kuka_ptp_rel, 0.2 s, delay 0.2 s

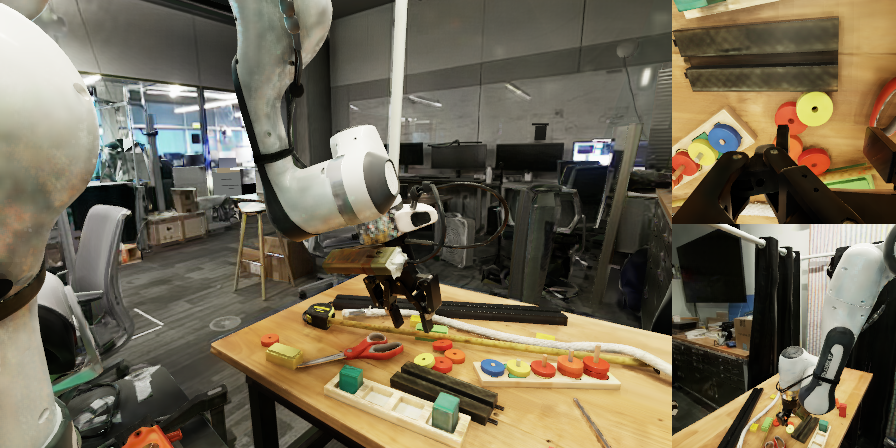R joints 33 25 -24 -137 -21 170 27, 537 62 83, 21 -20 -96, -7 97 -21, 53. Camera 58 -301 387, 64 74 -20, 76 -65 -2

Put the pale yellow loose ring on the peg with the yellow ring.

PTP_REL {A1 0.04, A2 -0.03, A3 -0.03, A4 0.01, A5 -0.07, A6 0.00, A7 0.09}
GRIP(53.6)
